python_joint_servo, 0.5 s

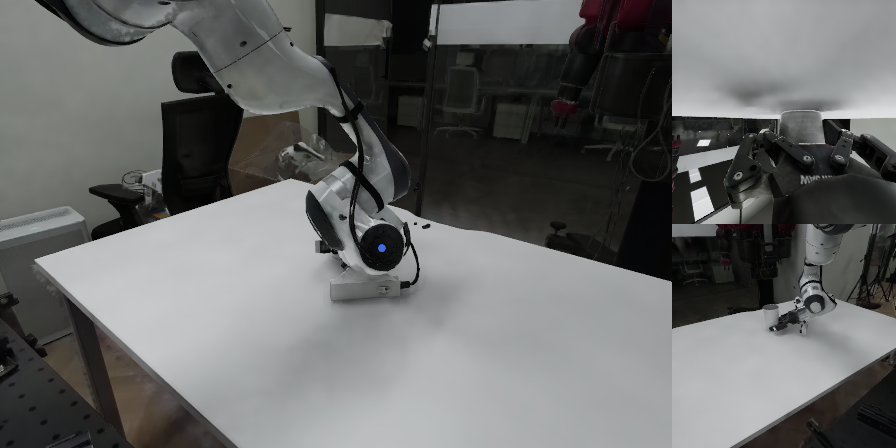R joints 3 65 -18 -91 120 117 -146, 735 -16 22, 66 61 -44, -68 74 1, 88. Camera 51 -462 432, 75 52 -40, 57 -82 1
arm.servo_j([0.048, 1.131, -0.323, -1.593, 2.098, 2.047, -2.542])
arm.gripper.move(0.088)

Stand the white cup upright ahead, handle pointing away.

arm.servo_j([0.052, 0.987, -0.428, -1.815, 2.056, 1.908, -2.583])
